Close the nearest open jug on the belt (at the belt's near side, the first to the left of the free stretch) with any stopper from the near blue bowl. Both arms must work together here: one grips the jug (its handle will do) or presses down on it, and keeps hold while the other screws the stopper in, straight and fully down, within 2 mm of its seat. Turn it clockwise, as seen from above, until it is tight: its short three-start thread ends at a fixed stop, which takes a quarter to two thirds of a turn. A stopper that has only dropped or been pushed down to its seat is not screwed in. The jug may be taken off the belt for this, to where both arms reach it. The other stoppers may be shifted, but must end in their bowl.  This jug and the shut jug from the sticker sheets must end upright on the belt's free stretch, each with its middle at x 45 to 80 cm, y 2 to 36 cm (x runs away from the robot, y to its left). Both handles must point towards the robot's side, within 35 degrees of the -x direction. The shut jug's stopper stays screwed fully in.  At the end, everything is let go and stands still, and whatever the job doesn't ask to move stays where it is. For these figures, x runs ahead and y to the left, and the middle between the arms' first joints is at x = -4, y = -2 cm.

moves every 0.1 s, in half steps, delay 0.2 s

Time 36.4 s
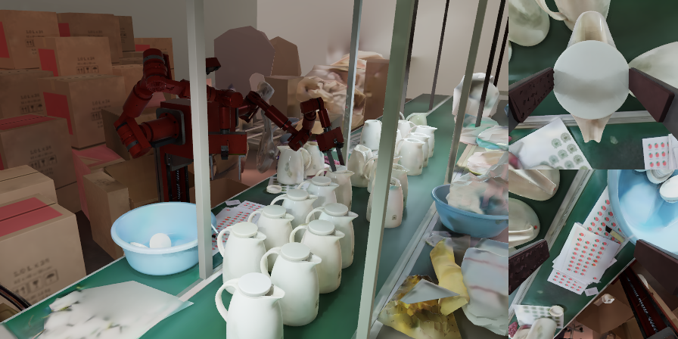C520 R472634584500600500400500499094e423536543 L596649655529593477438500422077e563625718

L502498499500500500519
L502498499500500500519
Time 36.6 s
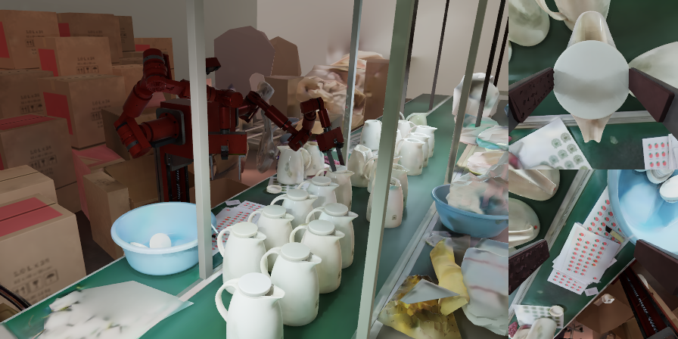C520 R472634584500600500400500499094e423536543 L596649655529593477438500422077e563625718

L500500500500500500514
hold
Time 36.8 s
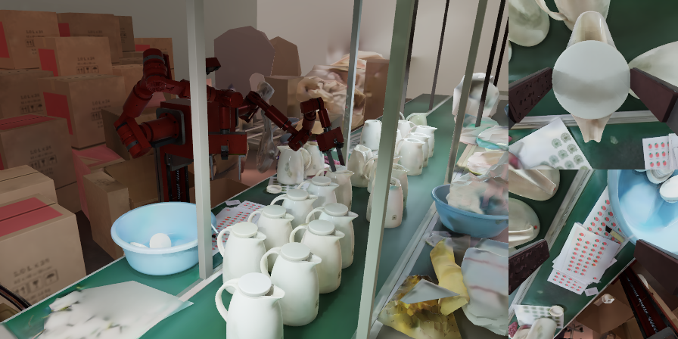C520 R472634584500600500400500499094e423536543 L596649655529593477438500422094e563625718

L500488500
L498478501
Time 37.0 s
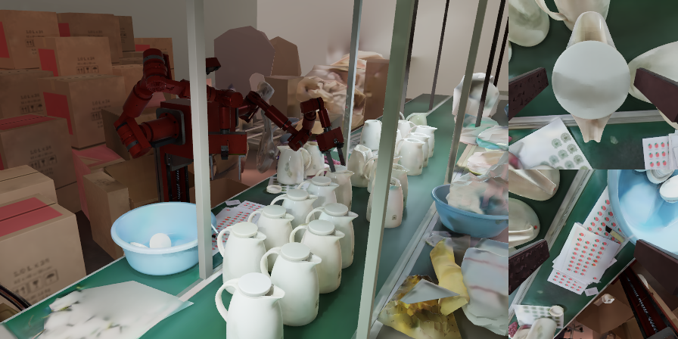C520 R472634584500600500400500499094e423536543 L596649655529593477438500422094e563625718

L495454503
L493434504
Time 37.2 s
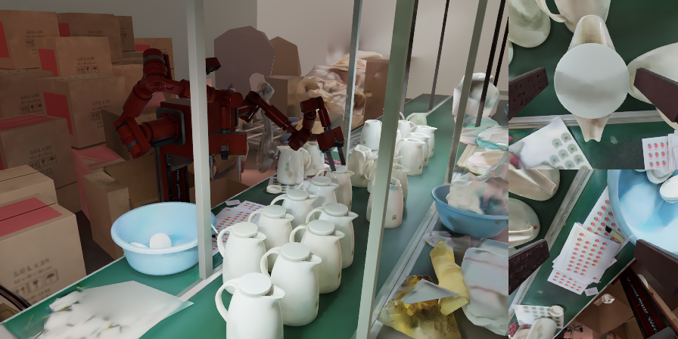C520 R472634584500600500400500499094e423536543 L597647655530593477438501422094e564624717

L490416507
L486408512
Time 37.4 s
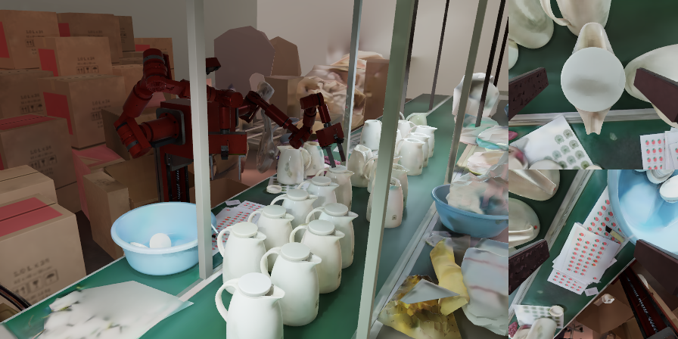C520 R472634584500600500400500499094e423536543 L596640656530593477438501422094e565619716

L485412513
L482420512
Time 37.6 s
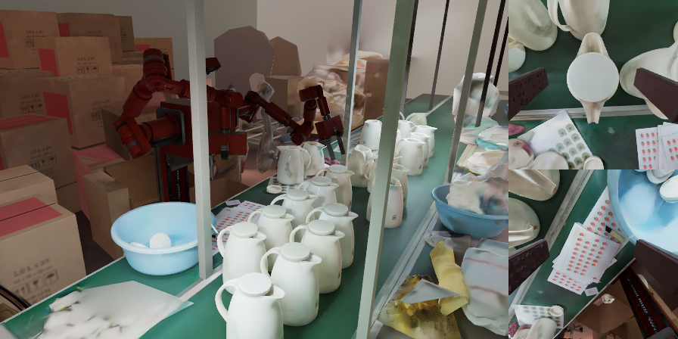C520 R472634584500600500400500499094e423536543 L594631657530593477438501421094e566613713

L487444509
L493464504
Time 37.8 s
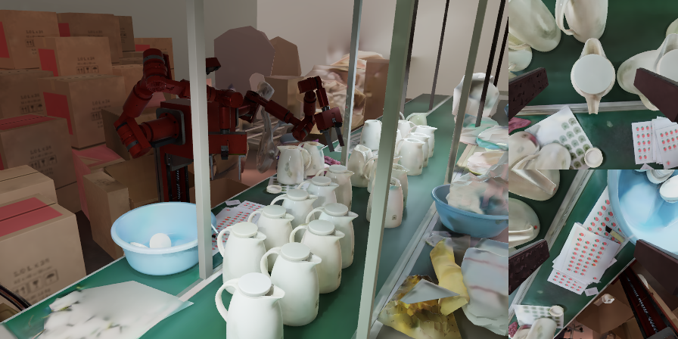C520 R472634584500600500400500499094e423536543 L592622659530593477438501421094e566608711

L497484502
L498496501
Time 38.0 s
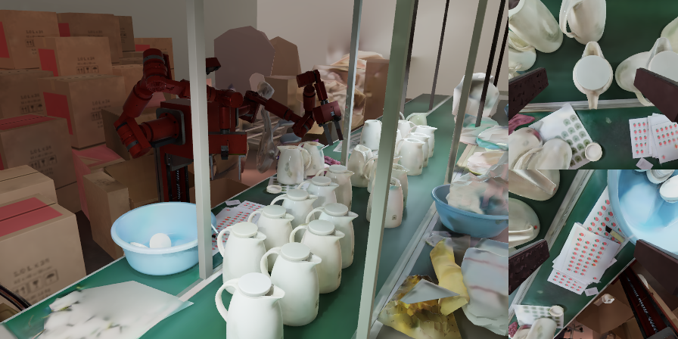C520 R472634584500600500400500499094e423536543 L592618659530593477438501421094e567604710

hold
hold
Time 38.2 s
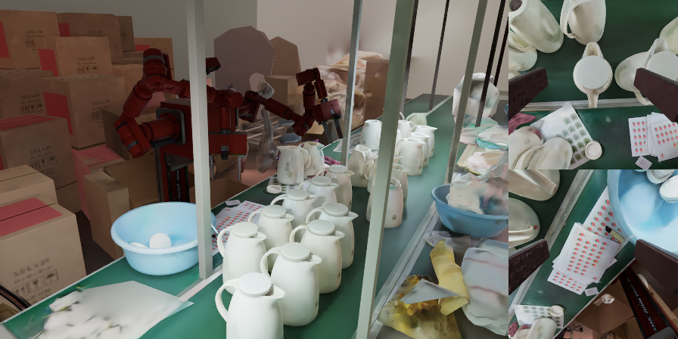C520 R472634584500600500400500499094e423536543 L592617659530592477438501421094e567604710

hold
hold
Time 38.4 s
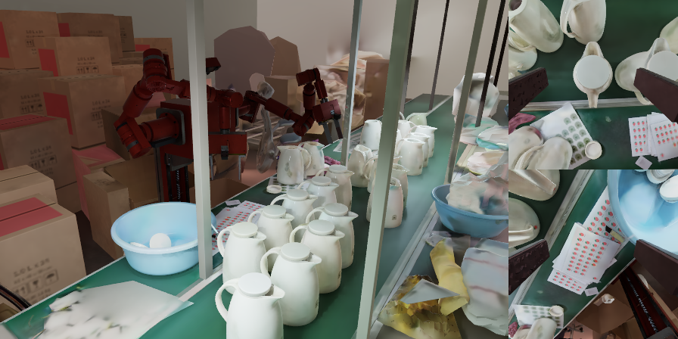C520 R472634584500600500400500499094e423536543 L592618659530592477438501421094e567604710

hold
hold
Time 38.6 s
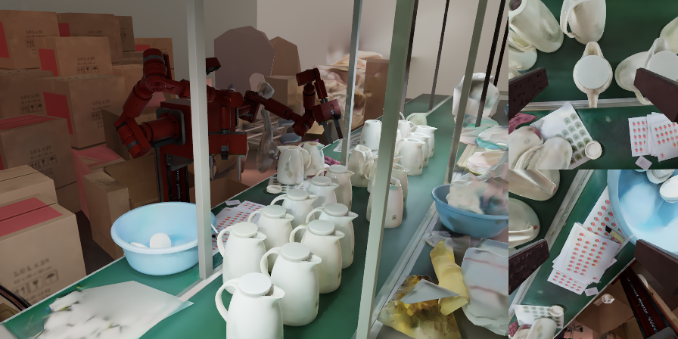C520 R472634584500600500400500499094e423536543 L592618659530592477438501421094e567604710

hold
hold
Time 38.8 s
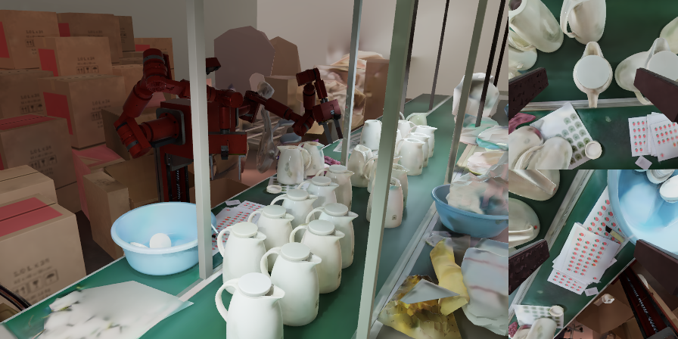C520 R472634584500600500400500499094e423536543 L592618659530592477438501421094e567604710

hold
hold
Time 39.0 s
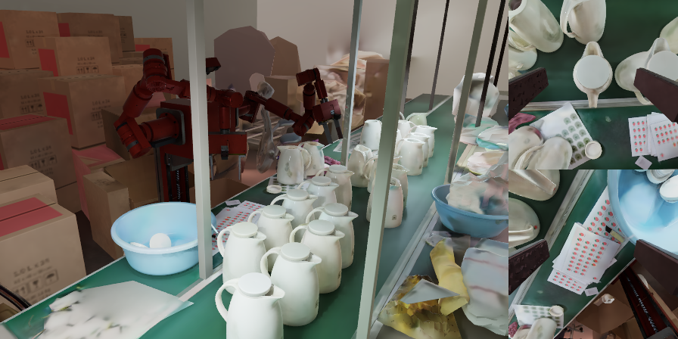C520 R472634584500600500400500499094e423536543 L592618659530592477438501421094e567604710

hold
hold
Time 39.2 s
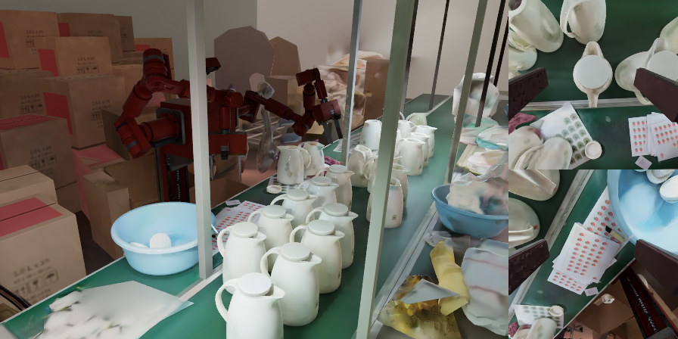C520 R472634584500600500400500499094e423536543 L592618659530592477438501421094e567604710

hold
hold
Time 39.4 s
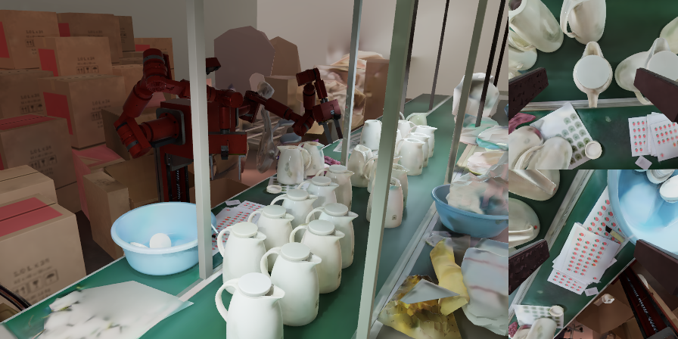C520 R472634584500600500400500499094e423536543 L592618659530592477438501421094e567604710

done
